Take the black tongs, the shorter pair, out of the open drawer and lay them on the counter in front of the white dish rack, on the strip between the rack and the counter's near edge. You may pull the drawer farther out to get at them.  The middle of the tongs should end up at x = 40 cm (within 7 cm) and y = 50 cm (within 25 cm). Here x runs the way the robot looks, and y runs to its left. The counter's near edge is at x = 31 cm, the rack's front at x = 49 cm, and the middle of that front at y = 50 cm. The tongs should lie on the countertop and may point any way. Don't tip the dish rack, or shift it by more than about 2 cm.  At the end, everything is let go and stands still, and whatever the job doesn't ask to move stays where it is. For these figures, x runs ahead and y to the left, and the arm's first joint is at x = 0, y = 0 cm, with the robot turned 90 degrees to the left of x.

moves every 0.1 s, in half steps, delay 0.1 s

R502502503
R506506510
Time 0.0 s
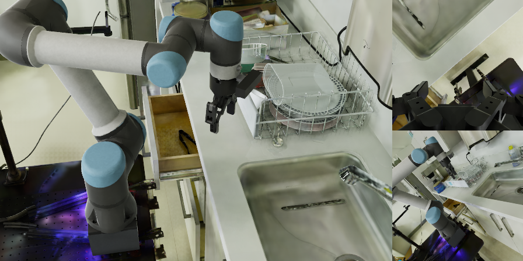C540 R517703505500600500449500414085

R514514522500504500500
R520522535500506500500
R526532548500510500500
R527540561501510502500
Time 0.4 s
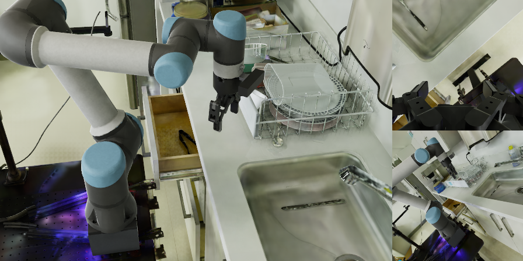C540 R520705509501600500447501415085

R528550577501512502500
R525558591499512503500
R521566603499514503500
R514572615499516503500
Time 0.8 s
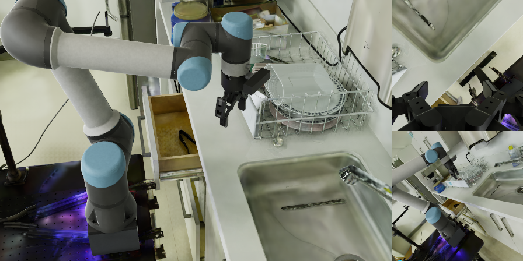C540 R526713524501600500441501419085

R503578627501518502500
R490584637499518503500
R475590642499518503500
R460594645499518503500
